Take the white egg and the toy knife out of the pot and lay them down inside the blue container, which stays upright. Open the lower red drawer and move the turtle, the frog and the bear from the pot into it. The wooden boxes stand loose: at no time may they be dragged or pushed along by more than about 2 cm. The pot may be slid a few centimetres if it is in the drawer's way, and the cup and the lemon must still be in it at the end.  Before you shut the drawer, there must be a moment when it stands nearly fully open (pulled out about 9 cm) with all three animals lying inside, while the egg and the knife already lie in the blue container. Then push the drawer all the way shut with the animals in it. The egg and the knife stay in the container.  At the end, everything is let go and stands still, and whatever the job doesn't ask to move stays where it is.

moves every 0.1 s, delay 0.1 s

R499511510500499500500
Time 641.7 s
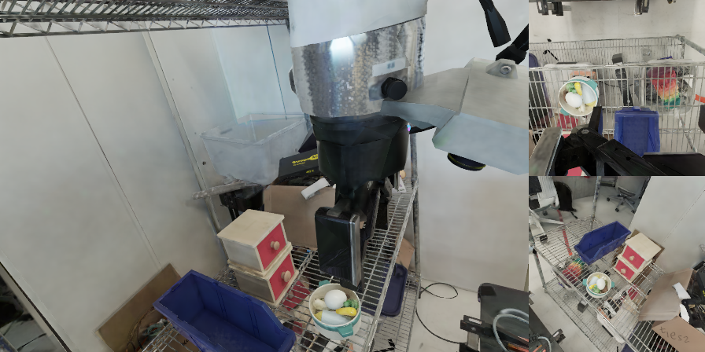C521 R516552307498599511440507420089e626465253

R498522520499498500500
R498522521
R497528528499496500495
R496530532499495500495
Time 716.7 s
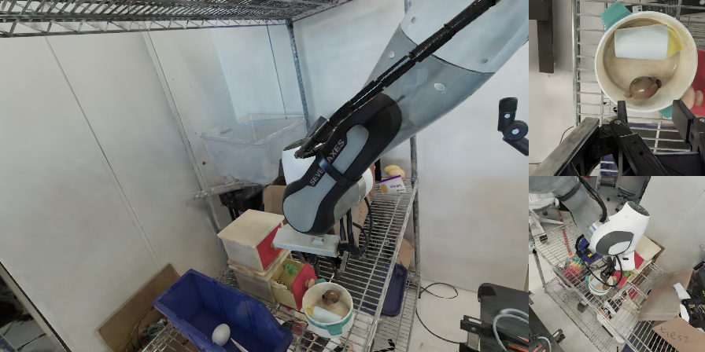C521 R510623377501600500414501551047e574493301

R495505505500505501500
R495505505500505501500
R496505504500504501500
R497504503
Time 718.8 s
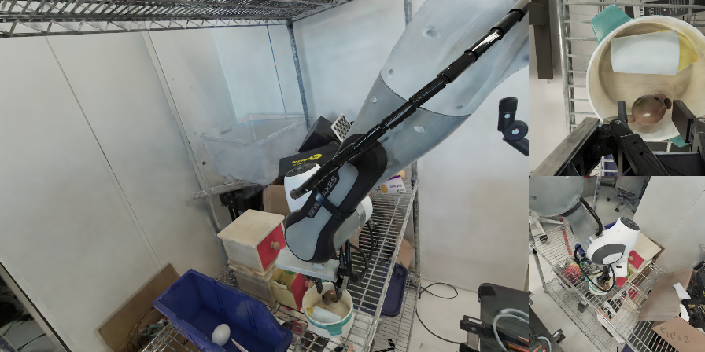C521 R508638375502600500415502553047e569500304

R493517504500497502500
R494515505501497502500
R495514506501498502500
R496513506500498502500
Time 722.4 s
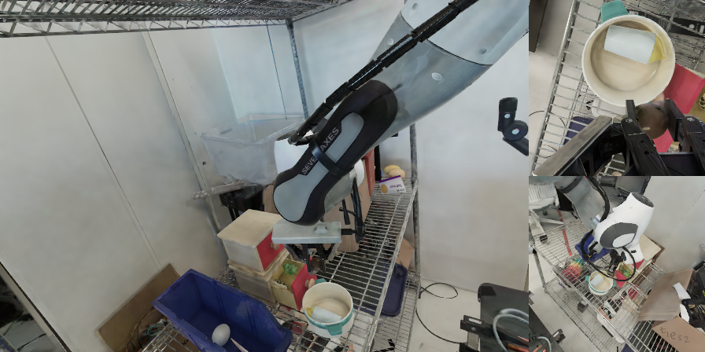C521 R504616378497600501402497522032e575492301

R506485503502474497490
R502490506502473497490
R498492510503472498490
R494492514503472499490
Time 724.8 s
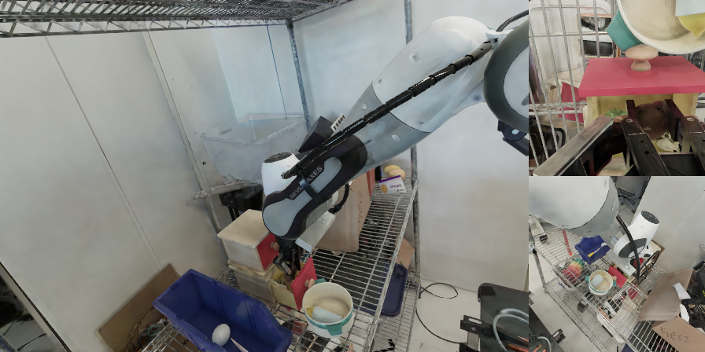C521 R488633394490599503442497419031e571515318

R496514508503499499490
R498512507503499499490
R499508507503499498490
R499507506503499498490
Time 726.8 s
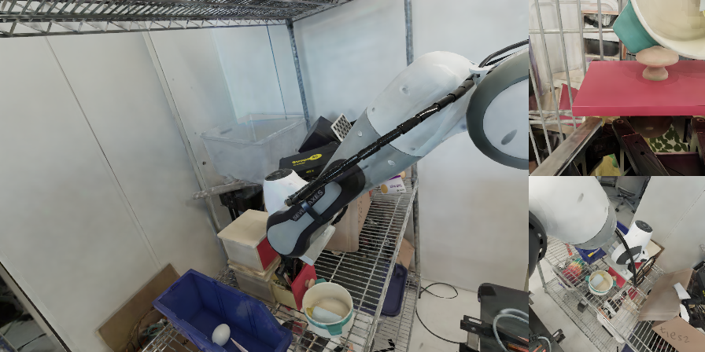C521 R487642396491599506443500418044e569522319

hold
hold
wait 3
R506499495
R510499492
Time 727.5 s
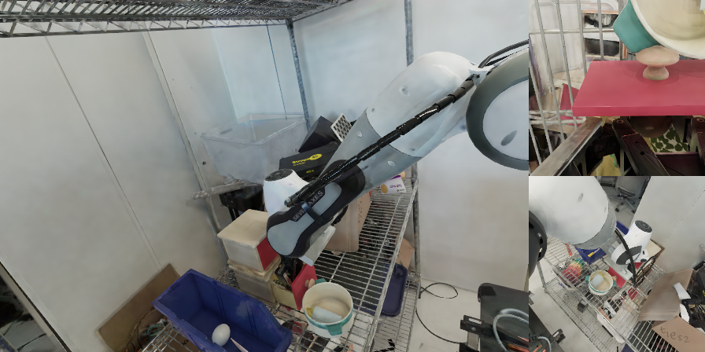C521 R487642396491599506442500418044e569522319

R515498489
R519495486
R514481490
R508468494
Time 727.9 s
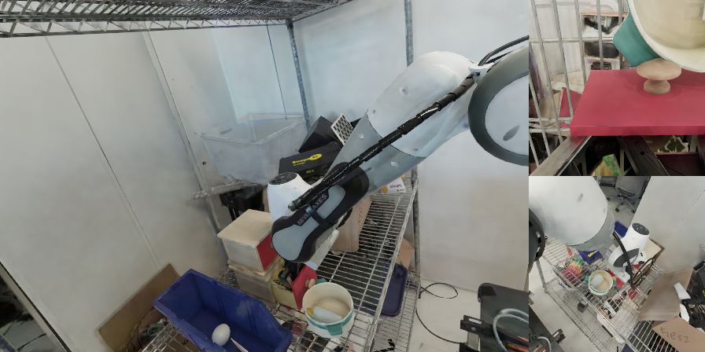C521 R489644395491599507442501418044e570520319

R503451497
R502439498
R508437492498500499500
R513439487498499500500
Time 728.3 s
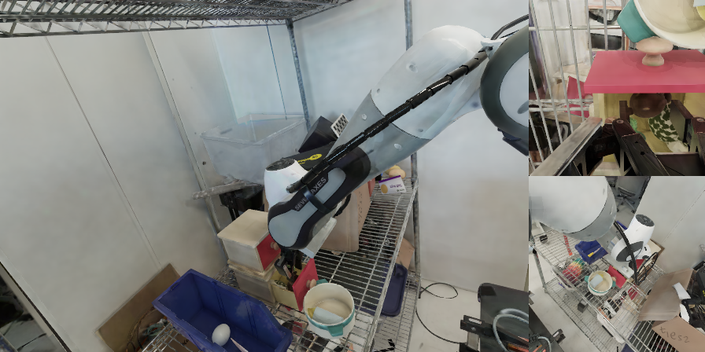C521 R488633397489599509442502418044e571514317

R523459478501499505500
R531477473503499508500
R534490470504499511500
R531496472503499509500
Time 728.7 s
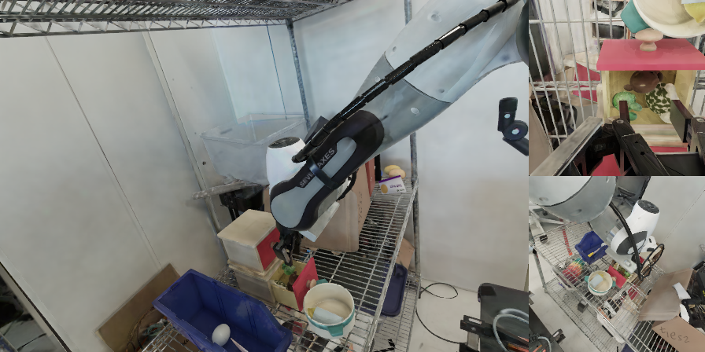C521 R490621395484598514442502419044e576503314

R527496473502498508500
R522494476502498507500
R518492479502498506500
R516492482501498506500
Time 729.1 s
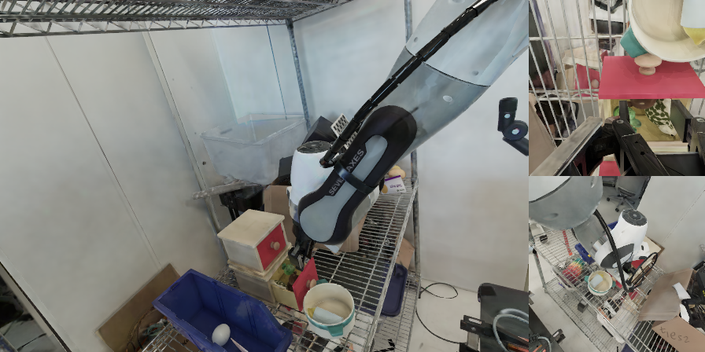C521 R497623391477595519441502419044e581497312

R514493484501498505500
R513493486501498505500
R513494487501498505500
R511494488501497504500
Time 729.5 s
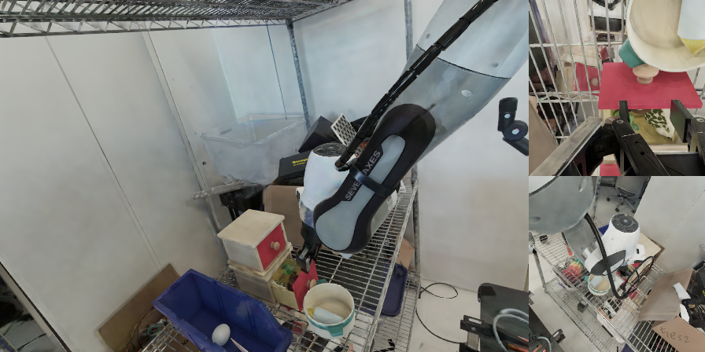C521 R500623388473594522441502419044e583494311

R509493490500497503500
R506493492
R504492494
R503492494
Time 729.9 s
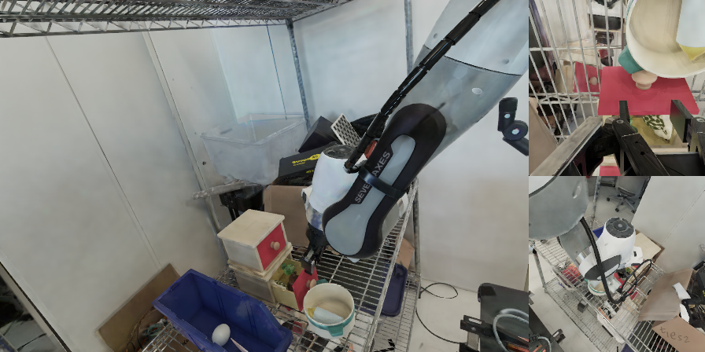C521 R501623387470593523441501419044e585492311

R502493495
R503494496
R503496497
R502498498
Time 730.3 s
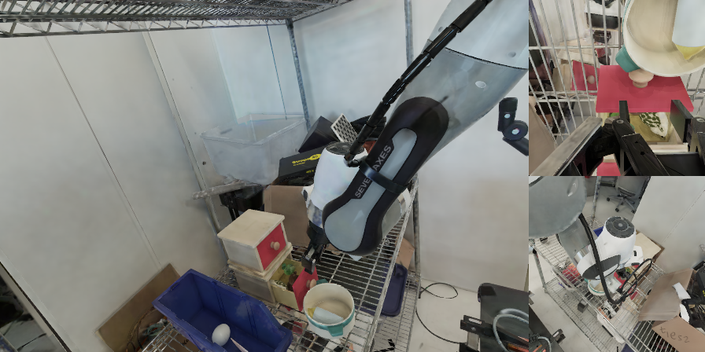C521 R502621386469592522442500418044e586491310

hold
hold
hold
hold
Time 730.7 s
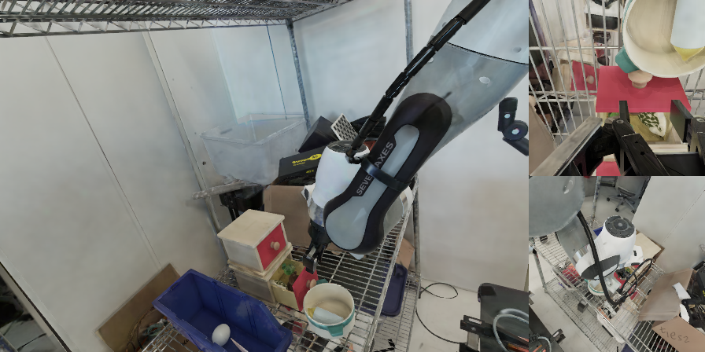C521 R502621385469593522443500418044e586491310

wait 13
R488502508
R477502516
R465503523
R457505528
R463506525
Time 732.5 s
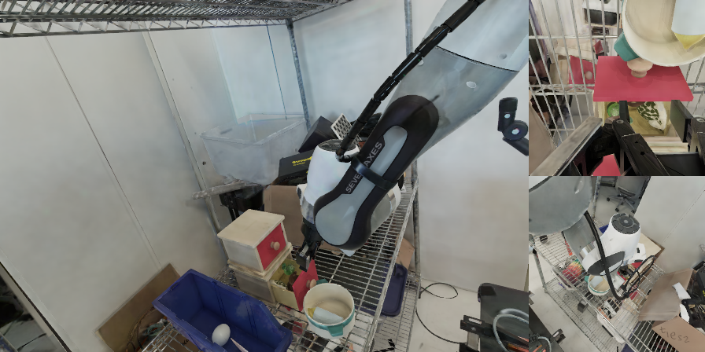C521 R497620388469593521444500417044e584493312

R471517521
R480526517
R489532511
R494532508
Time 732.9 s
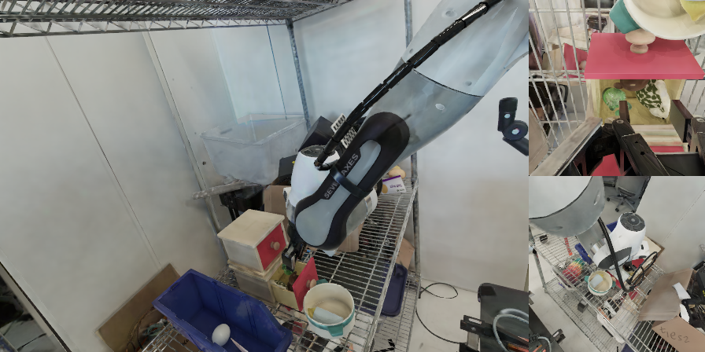C521 R489624393469593520444499417044e580500315

R496525506
R499515504
R502507502503502501500
R504502500503502501500
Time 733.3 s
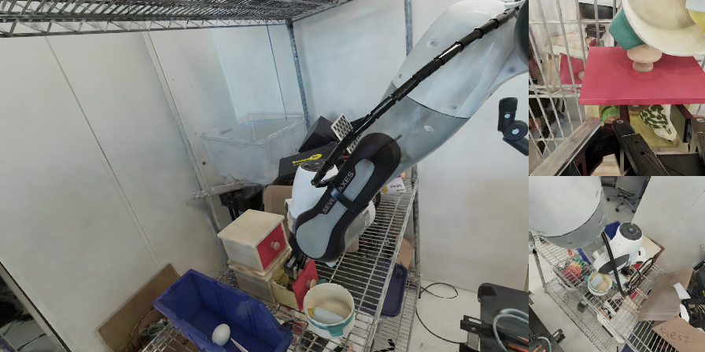C521 R489632393470594519444498417044e578505317

R506500499503502501500
R507500497503501501500
R509499495503501501500
R511498494503501501500
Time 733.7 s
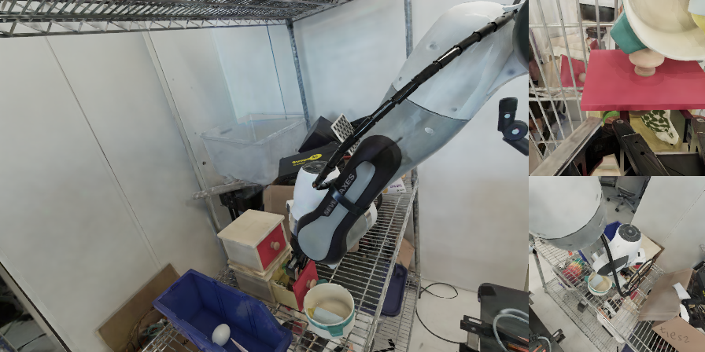C521 R490633393470593519443498418044e578505317

R512498493
R512496494
R510495495
R509494496
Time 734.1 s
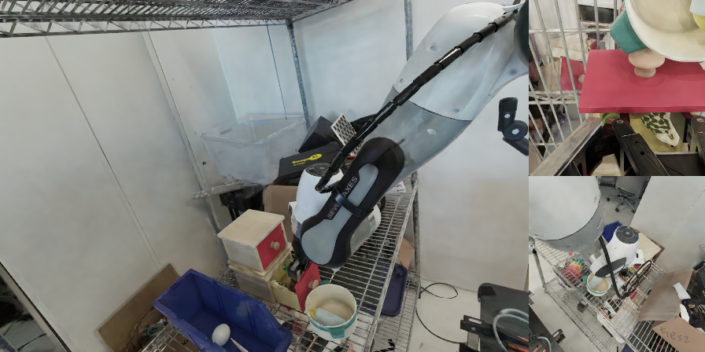C521 R491633392469593519443499418044e578505317

R508494497
R507494498
R507495498
R506495498
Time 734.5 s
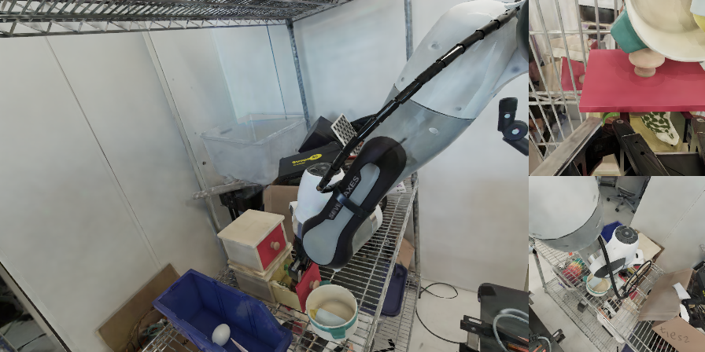C521 R492633392469593520443499418044e578504317

R505497498
R504499498
R503501498
R502502498
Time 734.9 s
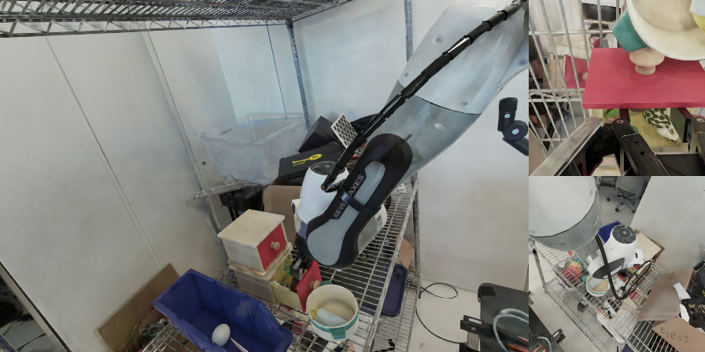C521 R493631391469592522442500418044e579503316

R501503499
R500503499
R500503499
R500503499
R500503499
R500503499
R500503499
R500503499
R500503499
R500492500
R499482500
R506470495500500501500
R514458490501500502500
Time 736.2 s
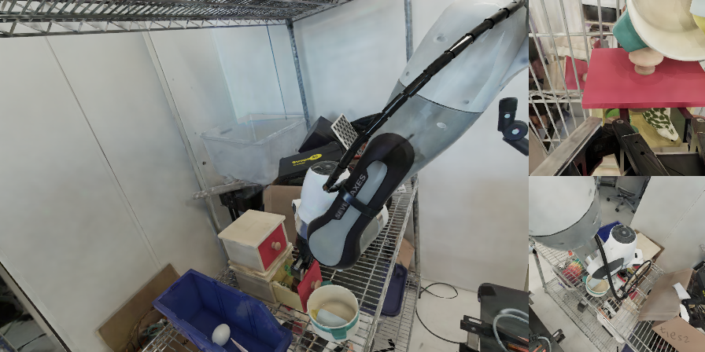C521 R493631391469593522443500418044e579501315

R524467483503500505500
R532480478504500507500
R526490482504500507500
R515506489504499507500
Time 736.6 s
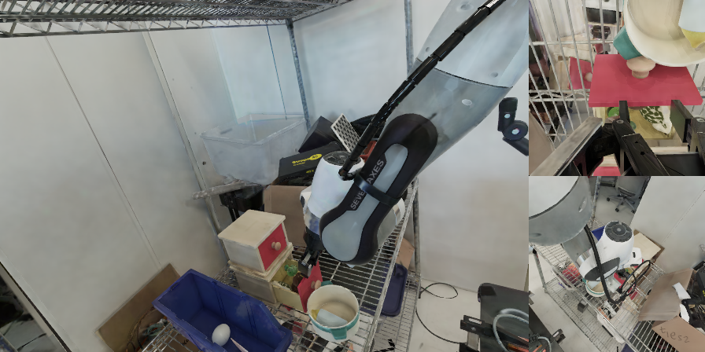C521 R500626386467591524442500419044e583495313

R503517498505499507500
R492522506506498508500
R484526512506498508500
R476519520505498506500
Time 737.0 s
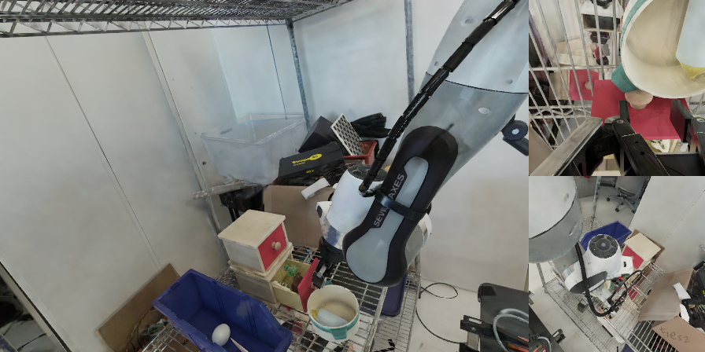C521 R504632382464590526441500419044e585496314

R469510526504499505500
R461500533504499505500
R457495535504499504500
R456495535503498503500
